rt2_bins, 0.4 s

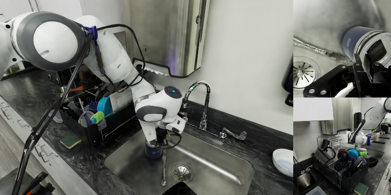R 612 -163 -20, 11 25 -96, 61 75 26, 9. Camera 71 -454 606, 73 46 -51, 52 -85 -3

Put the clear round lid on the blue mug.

0 126 130 123 116 106 129 255
